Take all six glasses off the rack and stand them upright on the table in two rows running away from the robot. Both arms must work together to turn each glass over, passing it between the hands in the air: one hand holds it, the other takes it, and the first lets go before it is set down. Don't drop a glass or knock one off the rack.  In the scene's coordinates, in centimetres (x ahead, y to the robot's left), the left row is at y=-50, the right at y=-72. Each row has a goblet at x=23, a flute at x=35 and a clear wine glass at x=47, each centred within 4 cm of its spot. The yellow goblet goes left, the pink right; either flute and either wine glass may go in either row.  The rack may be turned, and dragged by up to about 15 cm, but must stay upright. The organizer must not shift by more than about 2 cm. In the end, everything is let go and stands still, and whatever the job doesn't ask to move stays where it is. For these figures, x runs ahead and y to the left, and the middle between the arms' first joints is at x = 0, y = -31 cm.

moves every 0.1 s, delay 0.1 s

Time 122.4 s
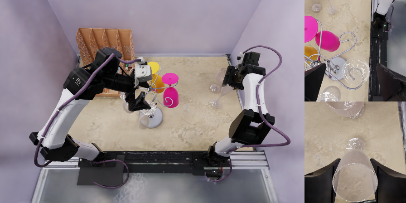C561 R605695387510586550596506472051 L500638336587549507508500400089

R509501500504501493490 L497519496501499509500
R506496501503501495490 L496518497499498507500
R504497500502501497490 L495512497499499505500
R503496499 L495510497499500504500
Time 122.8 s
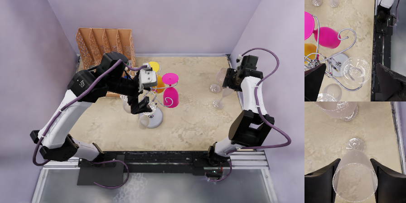C561 R607697388513584552596502472051 L500641336584553509509502400089

R503497497 L495506497
R502496497 L496506497
R501496497 L496506497
R501496496 L496506496
R502496496 L496505497
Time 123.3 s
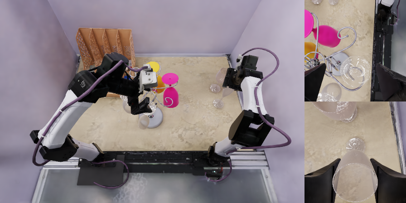C561 R607697388514584553596502472051 L500642336584554509509502400089

R502496496 L496504497
R501497497 L497504497
R500499497 L497503498
R500501498 L498503498
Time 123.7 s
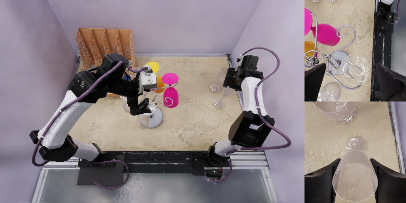C561 R607695388515583554596501471051 L499643335583555509509502400089

R499501498
R499502498
R499502498
R499501498
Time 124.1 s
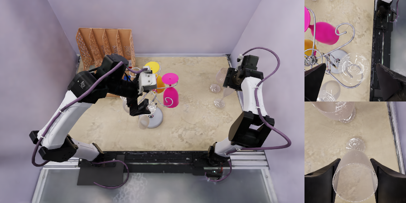C561 R608696388515583553596501471051 L499644335583555508509502400089

hold
hold
hold
hold
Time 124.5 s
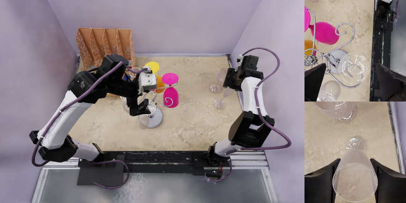C561 R607696387515584553596501471051 L499644335583555508509502400089

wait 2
R500503501
R500506501
R500507501
R501508502
R501507504
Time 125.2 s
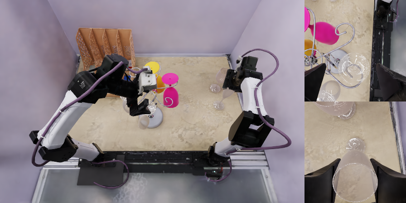C561 R607698386515585551596501471051 L499644335583555508509502400089

R502506505503500499490
R502506506503499499490
R502509506
R501510506
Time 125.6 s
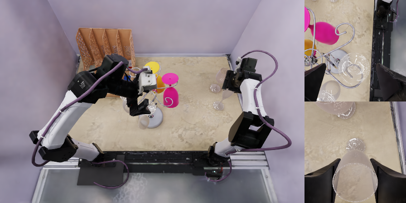C561 R607699386515584552596501471051 L499644335583555508509502400089

R500500500500500500490 L500500500
R500500500
hold
hold
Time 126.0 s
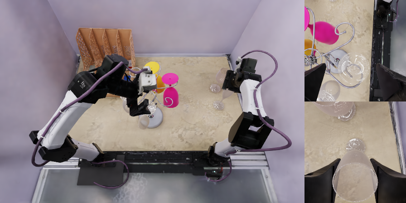C561 R607699386515583553596501471051 L499644335583556508509502400089

R500500500500500500538 L501507500
R500500500500500500538 L502515498
R500500500500500500536 L502522498
L504522500
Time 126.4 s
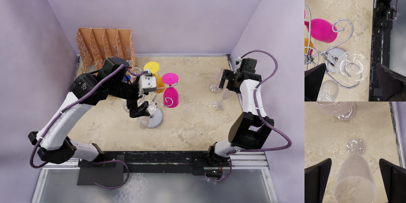C561 R607699386515583553596501471087 L498648333582557507508500400089

R499489499 L505517503502500497500
R499477497 L506514505502499497500
R498464494 L506508505502499497500
R499455495 L506504505502499497500
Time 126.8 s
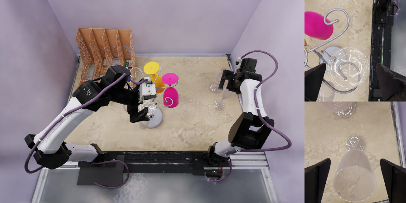C561 R607697385515585551596501471088 L498656332582557506508500400089

R498457494 L505500504502499498500
R497464492 L504499504
R498477493 L503499503
R498482493 L502500503
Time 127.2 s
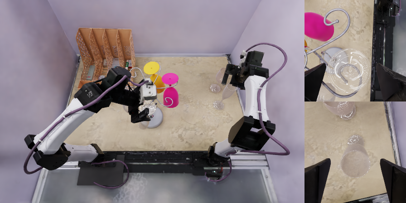C561 R606686384515583553596501471088 L499657333582557507508502400089

R499484495 L502500503
R499482497 L502499502
R500481499 L502499502
R500484499 L502499502
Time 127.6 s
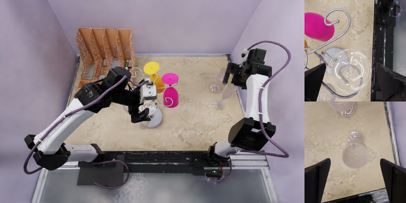C561 R606682382515584552596501471088 L499657333582556508508502400089

R500486499 L501500502
R500487500
R500487501
R501490502
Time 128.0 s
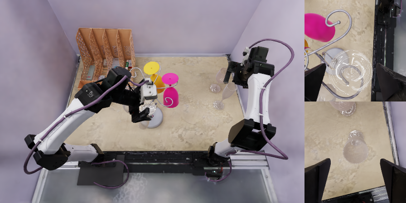C561 R606678381515584553596501471088 L499657334582556508508502400089

R501494502
R501497503
R501497503
R502497504
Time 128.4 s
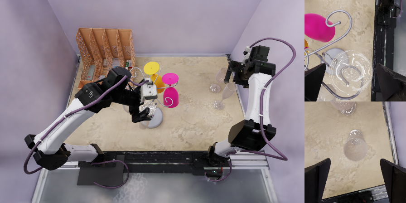C561 R605677381515584552596501471088 L499657334583556508508502400089

R502497505
R502497505
R501499504
R501501503
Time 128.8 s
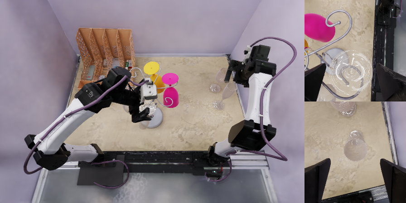C561 R606676382515583553596501471088 L499657334583556508508502400089

R501502502
hold
hold
hold
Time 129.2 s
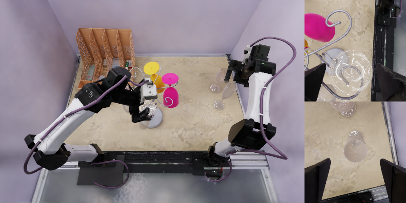C561 R606676382515584553596501471088 L499657334583556508508502400089

hold
L500500500500501500460
L500500499500501500460
L500500499500501500460
L501500499500501500460
